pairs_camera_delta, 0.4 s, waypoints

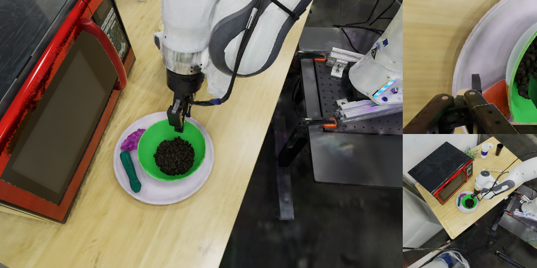R -44 -32 656, -7 65 76, -29 72 -64, 50. Camera 637, 0 -45 -89

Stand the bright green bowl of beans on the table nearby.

position x=-1 y=+7 z=+5 rotation rx=-0.8 ry=-0.5 rz=-0.6 grip=+1
